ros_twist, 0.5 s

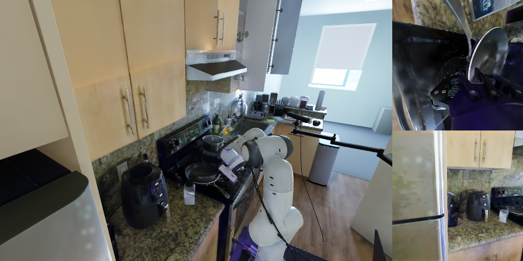R 425 -409 107, 55 -1 -84, 84 -2 55, 40. Camera 24 671 986, 44 -80 -40, -88 -48 0

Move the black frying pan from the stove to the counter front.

twist: {linear: {x: 0.012, y: 0.000, z: -0.018}, angular: {x: 0.01, y: 0.00, z: 0.00}}
gripper: {position: 0.027}
